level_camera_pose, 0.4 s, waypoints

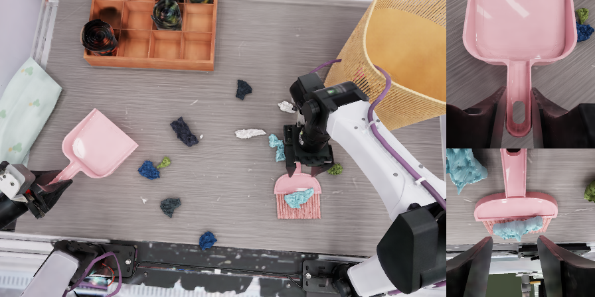R 189 686 72, 0 97 -22, 100 0 0, 50. L -359 639 52, 57 46 68, 76 0 -65, 25. Camera 751, 0 98 18, 100 0 0
R547671268500597478600500500050 L410660263557546568576500435025

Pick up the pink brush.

R548676274501597475600500501048 L410660263557546568576500435000
